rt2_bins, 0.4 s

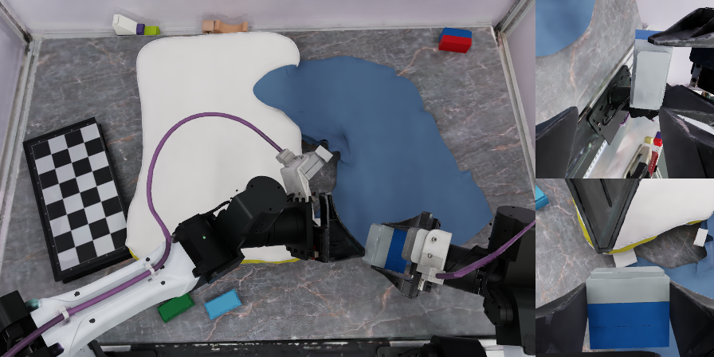R 185 -185 204, 37 85 -37, 93 -30 23, 64. L 192 -130 189, 13 -91 -40, -29 -42 86, 67. Camera 57 -14 884, 34 1 -94, -2 -100 -1

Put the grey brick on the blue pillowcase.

0 128 128 128 128 128 128 186 128 128 128 129 128 128 51
